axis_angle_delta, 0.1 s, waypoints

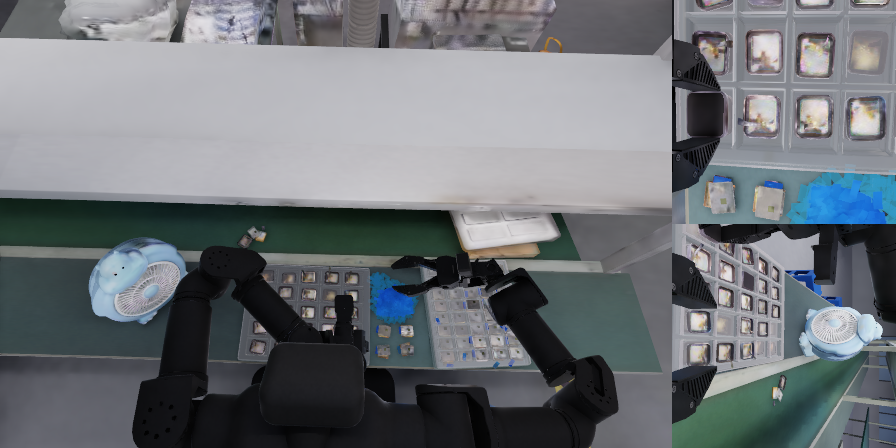R 362 -208 149, -1 93 -38, 100 1 0, 55. L 175 -87 50, 0 -6 -100, 1 -100 6, 45. Camera 68 -34 1157, 41 0 -91, 3 -100 1

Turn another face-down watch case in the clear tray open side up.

right position: -1.1 3.0 2.0; rotation: 1.00 0.00 -0.03 8.8; gripper: 5.6
left position: 1.9 2.1 5.0; rotation: -1.00 -0.02 -0.02 18.1; gripper: 3.8
